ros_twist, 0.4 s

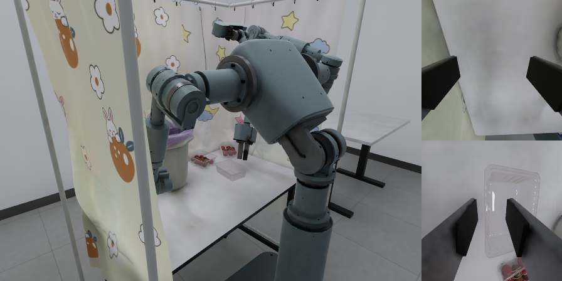R 330 -239 95, -22 38 -90, 7 92 38, 35. L 449 410 139, -1 -1 -100, 0 -100 1, 88. Camera -549 720 665, 72 -60 -34, -64 -77 0

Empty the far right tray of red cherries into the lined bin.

right_twist: {linear: {x: 0.050, y: -0.043, z: -0.031}, angular: {x: -0.09, y: -0.33, z: 0.31}}
right_gripper: {position: 0.035}
left_twist: {linear: {x: 0.000, y: 0.000, z: 0.000}, angular: {x: 0.00, y: 0.00, z: 0.00}}
left_gripper: {position: 0.088}
